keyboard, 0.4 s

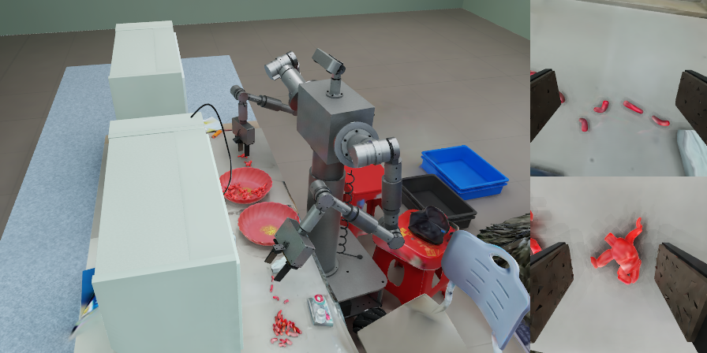R -107 1219 2006, -1 100 -1, -53 0 85, 52. L 30 1131 1109, -54 82 -19, -35 -1 94, 78. Camera 1255, 0 56 83, 100 0 0

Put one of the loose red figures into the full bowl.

R> a1 f14 w1 x1
